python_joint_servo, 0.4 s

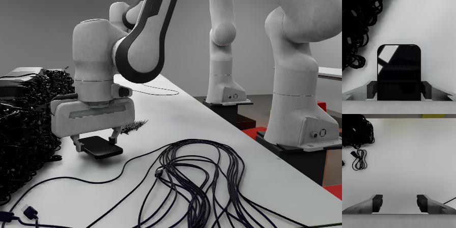R joints -11 4 0 -136 -1 140 34, 491 -411 192, 0 -1 -100, 0 -100 1, 59. L joints 1 30 3 -127 -5 158 112, 544 353 39, 2 0 -100, -85 -53 -2, 72. Camera 468 1012 261, -16 -96 -23, -99 16 0
right.servo_j([-0.194, 0.071, -0.005, -2.376, -0.010, 2.444, 0.589])
right.gripper.move(0.059)
left.servo_j([0.020, 0.521, 0.057, -2.223, -0.095, 2.763, 1.951])
left.gripper.move(0.072)

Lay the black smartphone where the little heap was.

right.gripper.move(0.061)
left.servo_j([0.009, 0.463, 0.071, -2.253, -0.081, 2.713, 1.941])
left.gripper.move(0.065)
